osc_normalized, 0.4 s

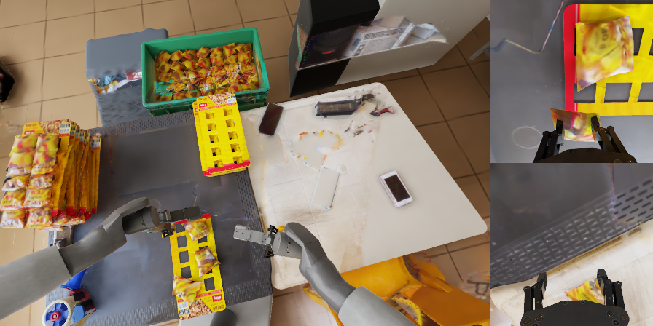R 426 -132 46, 1 14 -99, 100 -7 0, 69. L 432 226 51, 0 0 -100, -91 -41 0, 35. Camera 431 -52 907, 30 5 -95, 14 -99 -1

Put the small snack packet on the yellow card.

[0.093, -0.275, -0.023, -0.046, 0.007, 0.234, -0.92, -0.254, -0.149, -0.001, 0.006, 0.012, 0.014, 0.15]
